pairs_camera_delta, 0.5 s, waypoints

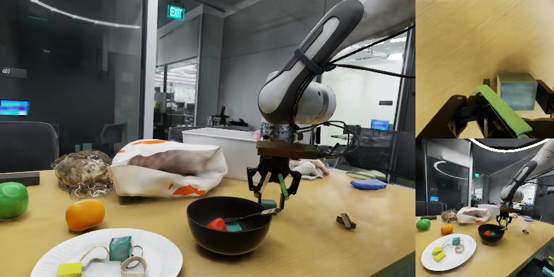R 167 176 706, -6 99 12, -99 -7 7, 52. Camera 279, 6 -99 -13

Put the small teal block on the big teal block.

position x=-31 y=-81 z=-36 rotation rx=+1.2 ry=-14.7 rz=-1.8 grip=+1
